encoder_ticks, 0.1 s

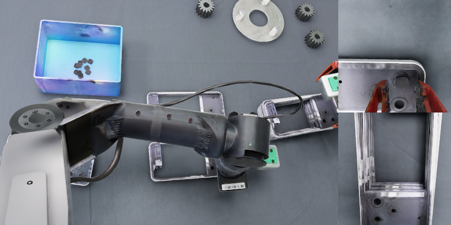R joints 27 125 -60 -9 -74 -30, 373 -263 109, -2 19 -98, 100 9 0, 93. L joints -7 172 -64 38 90 -14, 268 -40 24, 1 -19 -98, -100 1 -1, 19. Camera 163 197 696, 31 -19 -93, -9 -98 17
2355,3469,1370,1947,1203,1710,93,1967,4000,1318,2480,3069,1888,19

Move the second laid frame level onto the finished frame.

2355,3465,1370,1947,1203,1709,94,1957,4001,1324,2468,3071,1880,18
